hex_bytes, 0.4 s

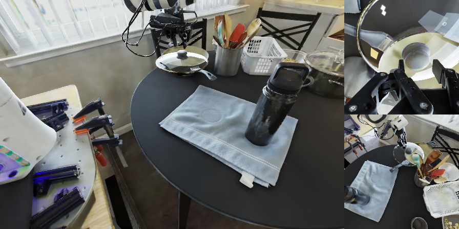R 26 301 792, 17 95 28, -86 0 52, 48. Camera 481, -3 69 73, 100 4 0

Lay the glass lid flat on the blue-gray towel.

7D184E9B081283980A253
